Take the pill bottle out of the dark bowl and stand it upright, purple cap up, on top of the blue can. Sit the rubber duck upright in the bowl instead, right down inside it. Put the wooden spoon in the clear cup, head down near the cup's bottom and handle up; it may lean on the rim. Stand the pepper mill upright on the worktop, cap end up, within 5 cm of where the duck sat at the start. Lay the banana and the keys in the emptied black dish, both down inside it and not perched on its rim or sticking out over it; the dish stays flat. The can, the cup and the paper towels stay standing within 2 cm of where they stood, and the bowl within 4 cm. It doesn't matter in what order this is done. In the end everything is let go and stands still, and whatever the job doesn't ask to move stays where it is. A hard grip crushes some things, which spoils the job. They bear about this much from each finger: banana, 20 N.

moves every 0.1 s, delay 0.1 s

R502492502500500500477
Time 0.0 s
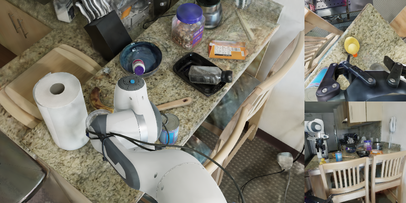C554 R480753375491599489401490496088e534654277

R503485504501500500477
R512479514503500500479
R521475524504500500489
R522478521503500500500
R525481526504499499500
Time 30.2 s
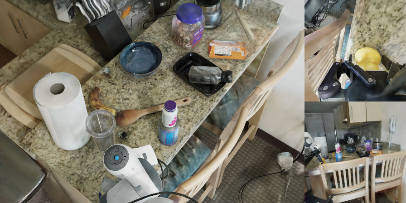C554 R490779372512595529408500540075e527657263

R500499501500500500460
R501498499499500500460
R501499498499500500460
R501500497499500500460
R501500497499500500460
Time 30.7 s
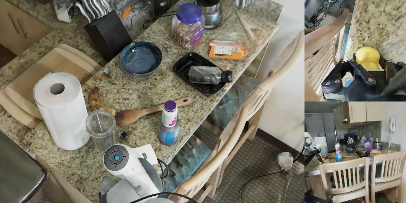C554 R490778373512595529408499540062e527657263

R501500497499500500460
R501500497
R501500497
R501500497
R501500497
R501489498
R502479500
R504460510499498499490
R505444520500496500490
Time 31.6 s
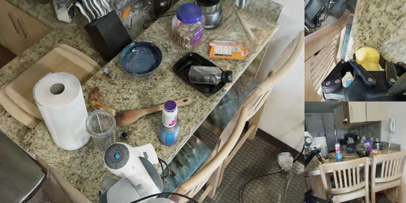C554 R490777372513595528409500541062e528657262

R506434530501495500490
R506431536501494500490
R504434542501493500490
R502438548501492499490
R499450550500492498490
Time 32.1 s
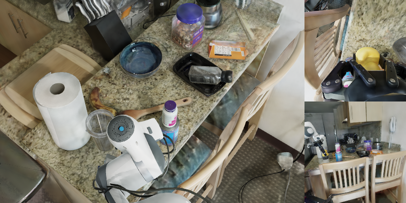C554 R493754384511595530407499536062e531658259

R496462552499493497490
R494472553499493496490
R494484541498495497490
R493489543498495497490
R492491546499494497490
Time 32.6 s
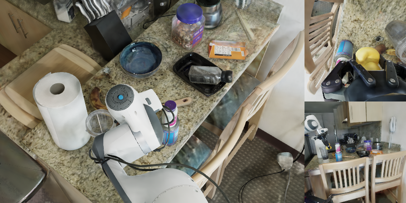C554 R491740398510594532405500530062e530655268

R491490552499493497490
R493493542499494498490
R493497545499494498490
R493499549499493498490
R493500555499493498490
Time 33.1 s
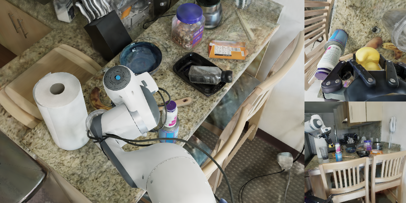C554 R488738411509594533403501524062e528654281

R494500545499494498490
R496504548499494498490
R496506550500493499490
R497507556500492499490
R497506546500493499490
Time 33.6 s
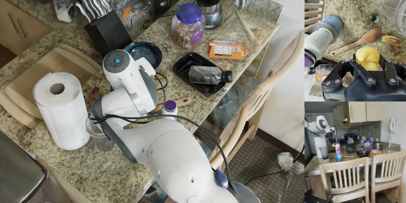C554 R486738423508594532402502519062e527654293

R498508549500493500490
R498510552501492500490
R498511557501491500490
R498509548501493500490
R498511550501493500490
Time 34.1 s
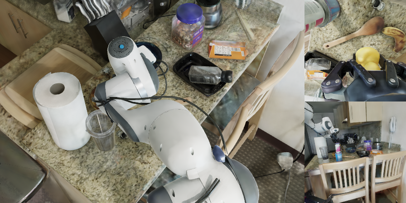C554 R486741437506595531401503511062e527657306

R499513553502492500490
R500514558502491501490
R500512548502493501490
R500514550502493501490
R500515552502492501490
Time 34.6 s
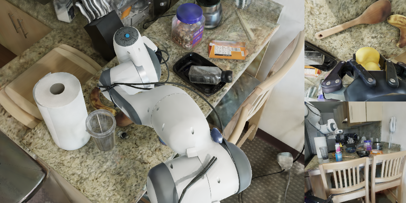C554 R487745451503595531400502503062e527662321

R500516557502491501490
R500513548502493501490
R501516549502493501490
R501518551501493501490
R502520555501492501490
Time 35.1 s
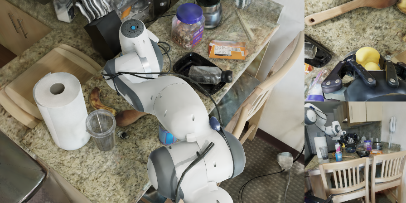C554 R487750465500595531400501496062e527670332

R502517545501493500490
R503520545500493500490
R503522546499493500490
R504524550499492500490
R503528553500492500490
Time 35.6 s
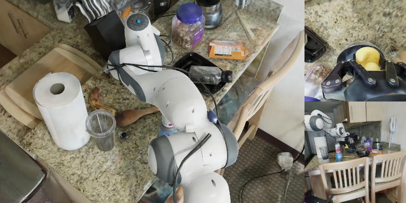C554 R487755477497595531401501489062e527679343

R501530552500493501490
R499528545500494501490
R498527537500495501490
R498525529500496501490
R498522523501497500490
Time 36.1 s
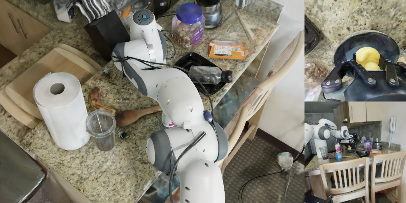C554 R489765491494595530402500481062e525696355

R499517518
R499515513
R501513510
R502513507
R502514507
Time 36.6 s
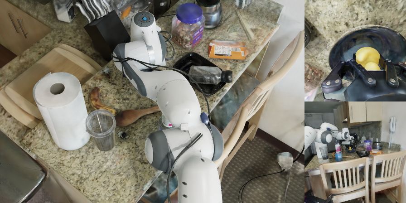C554 R488769495493595530402499480062e524703359

R503515506
R502515507
R502513507
R502510508
R502507508
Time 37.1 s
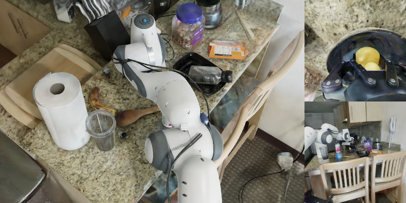C554 R488773494493596528402499480062e524704359

R503506509
R503505509
R503505509
R502505508
R501504506
R501503504
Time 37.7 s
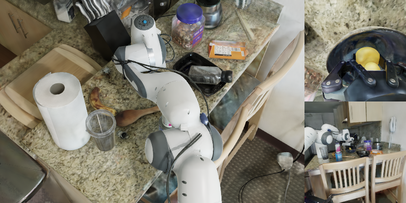C554 R488774495494595530402500479062e524705360

R500500502
hold
hold
hold
hold
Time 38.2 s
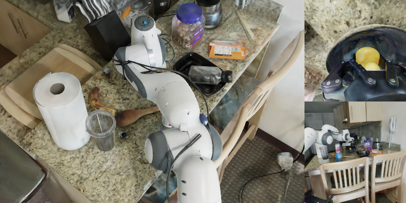C554 R488775496494595531402500479062e524706360

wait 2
R500500499499500500516
R500500499499500500516
R500500499499500500516
R500501499499500500510
R500501498
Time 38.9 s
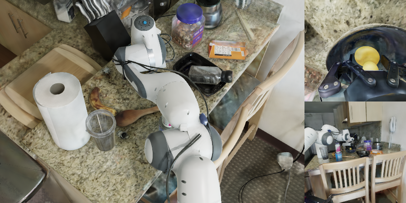C554 R488774497494595531402500479077e524706360

R500502498
R500501498
hold
hold
hold
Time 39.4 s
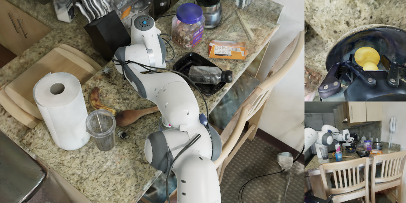C554 R488775496494595530402500479078e524707360

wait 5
R501490497
R501480493
R505468484499496500500
R508458475498493499500
R517456464497486497500
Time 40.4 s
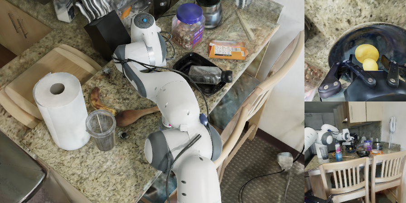C554 R488770496494595531403501477078e524705359

R526459454495481495500
R536469453494479494500
R542478454493478494500
R537487460493482495500
R537492465494482496500
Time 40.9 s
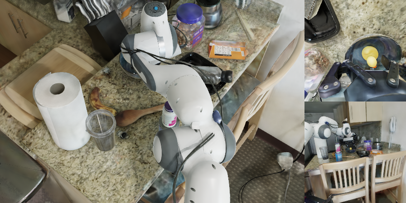C554 R498757489494596527410506458078e530692354

R537494468494482496500
R536494471495483496500
R539493473495483496500
R540492474495482496500
R539492474495482497500
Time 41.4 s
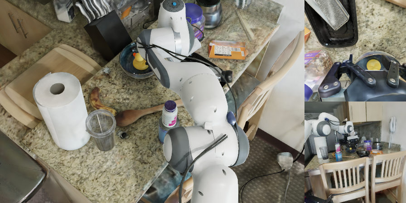C554 R515755483496598519423510437078e537687351

R540492476495482497500
R541492476495482497500
R540492478496483497500
R541492480496483497500
R541491482495482496500
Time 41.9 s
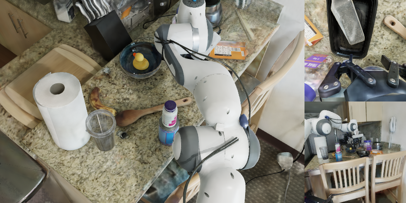C554 R531753478498599514438510422078e542685349

R540491483495483496500
R542490488495483496500
R543491492495483496500
R541493496496484496500
R530497501497489497500
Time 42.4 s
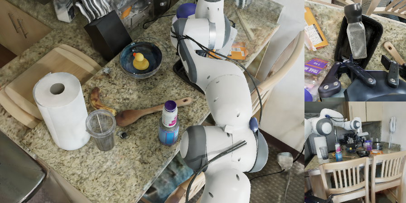C554 R547750473501600506457506410078e547685348

R525502503497491498500
R521504505498492498500
R520505505498493498500
R519504505499494498500
R514502505499496498500
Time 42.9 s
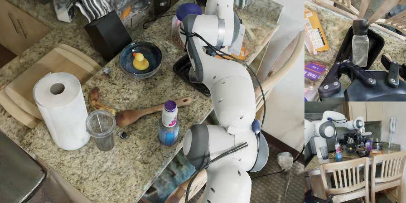C554 R558751472503600501470502405078e549691352

R509503505
R506505504
R504507504
R504509503
R504509504
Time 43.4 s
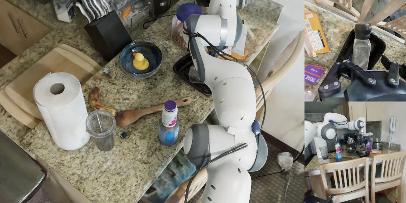C554 R560753473503600500472501404078e550694354

R504507504
R504504504
R504502504
R504501504502499498500
R504500505502499498500
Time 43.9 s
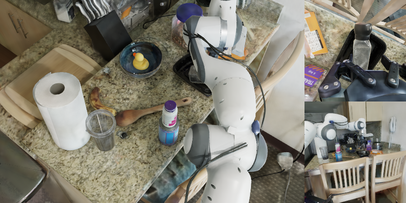C554 R560755472503600499472500404078e550694354

R504500505502499498500
R503500505
R501501504
R500501502
hold
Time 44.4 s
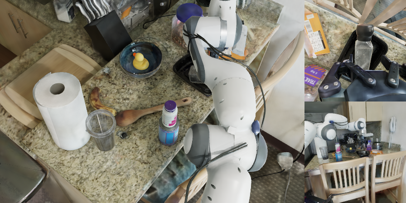C554 R561754473505600500473501404078e550694354

hold
hold
hold
hold
hold
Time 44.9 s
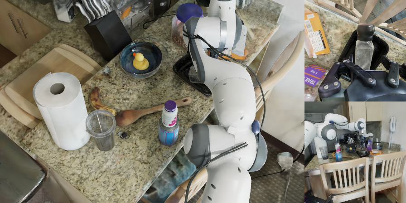C554 R561755474505600501473502404078e550694354

hold
hold
hold
hold
hold
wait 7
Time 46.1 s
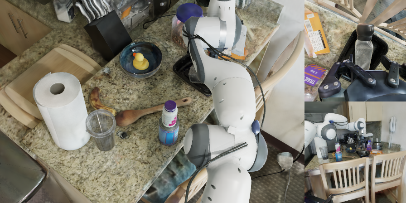C554 R561755473505600501473502404078e550694354

hold
R501509501499501502500
R501517503498501503500
R502526503498501503500
R502531504498501503500
R501532504499501503500
R501528505
R500521505
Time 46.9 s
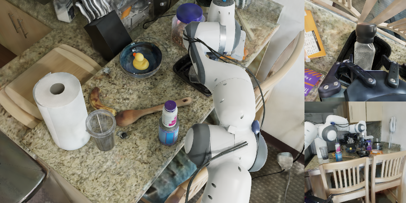C554 R562762473504600498473499404078e551696355

R500516504
R500513504
R500513504
R500514504
R500514503
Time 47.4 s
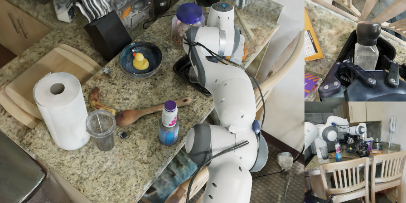C554 R562767473504600498473499404078e551697355

R500514503
R500511503
R500508503
R500505504
R500504504
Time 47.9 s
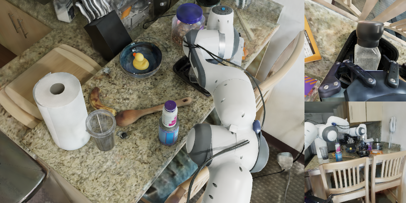C554 R562770473504600498474499404078e552697355

R500503504
R500503504
R499503504
R499503504
R498502504
R499501503
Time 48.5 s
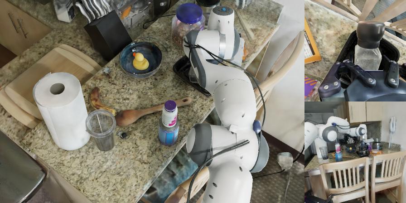C554 R562771473503600498473499404078e552697355

R499499503
R500499503
R500499502
hold
hold
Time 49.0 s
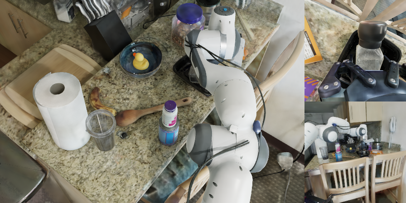C554 R562771474502600499472499404078e552698355

R498500499
R498499499
R498499499
R498499499
R499500498
R500500498
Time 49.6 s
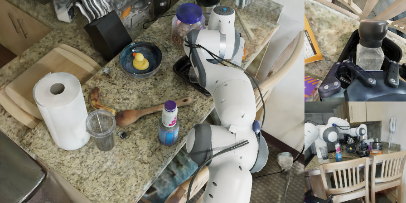C554 R562771475502600499472500404078e552698356

R501500498
R501500498
R501500498
hold
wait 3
R501500500499500500460
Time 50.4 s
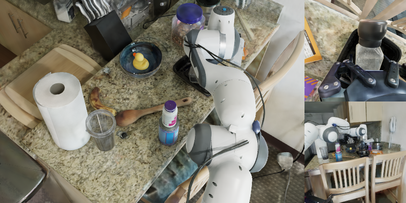C554 R562771474502600498472499404078e552698356

R501500500499500500460
R501500500500500500460
R500500501500500500460
R499501501500499499460
R499501501500499499460
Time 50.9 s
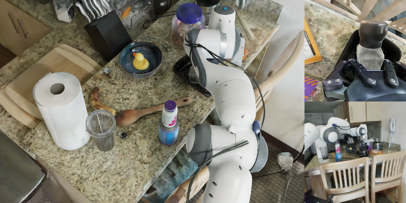C554 R562771474502600498472498404056e552699356

R499501500500499499460
hold
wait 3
R500491499
R500480499
R497465496501499498490
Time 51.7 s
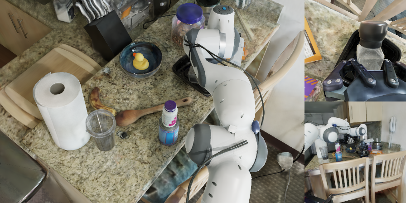C554 R561770474502600498472498404056e551698356

R494451494502499496490
R489436488503499494490
R484425481503499492490
R478422473503499490490
R474424466503499488490
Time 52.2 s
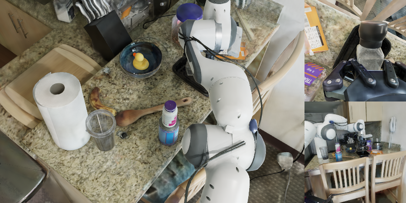C554 R557755474506600501475503403056e548693353

R469431458502499487490
R467438452501499487490
R464446446501499486490
R462452442501499486490
R466462443500499487490
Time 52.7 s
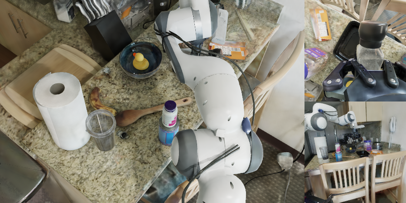C554 R543731464519598506479510403056e540677342

R469469445500499488490
R473475449500499488490
R485483461501500491490
R485485461501499491490
R483485460501499491490
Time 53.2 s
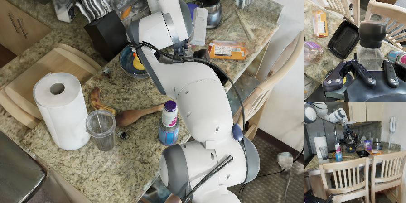C554 R530721451530595507484512402056e533667329

R478482457501499490490
R482484463501499492490
R481484461502499491490
R481485459502499490490
R479485454501498489490
